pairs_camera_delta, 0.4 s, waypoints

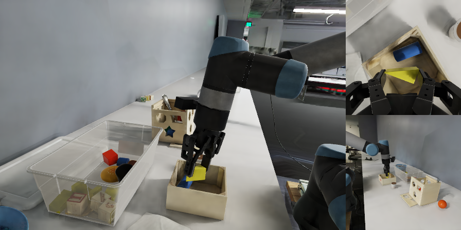R 60 127 551, -21 95 24, 68 -3 73, 55. Camera 361, 7 -95 -29

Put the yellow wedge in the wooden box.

position x=-5 y=+39 z=+8 rotation rx=+0.7 ry=+0.4 rz=-0.1 grip=-40
